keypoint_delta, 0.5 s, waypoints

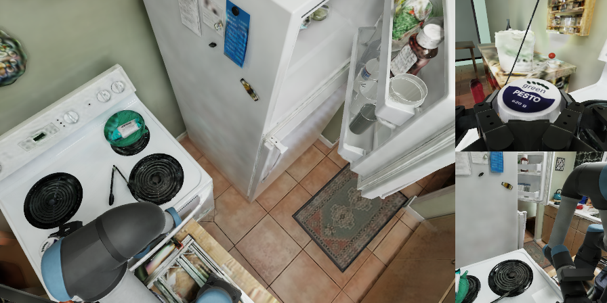R -601 934 41, -95 18 -25, -26 0 97, 71. Camera 1099, 0 92 40, 100 0 0

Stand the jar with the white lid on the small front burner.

R499504501504501487497501513
